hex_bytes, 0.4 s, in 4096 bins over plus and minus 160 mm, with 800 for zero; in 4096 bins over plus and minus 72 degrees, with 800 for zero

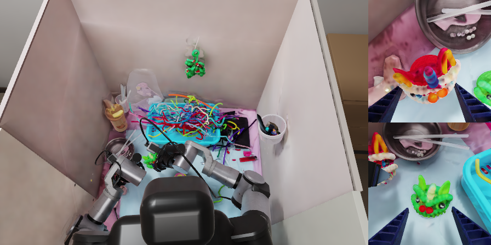R -146 1241 428, -58 77 27, 43 0 90, 70. L -279 1263 351, -25 94 23, 68 -1 73, 87. Camera 1319, -1 90 44, 100 1 0

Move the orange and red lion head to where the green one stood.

80A8007F47FC7FB807B33800800800800800800334
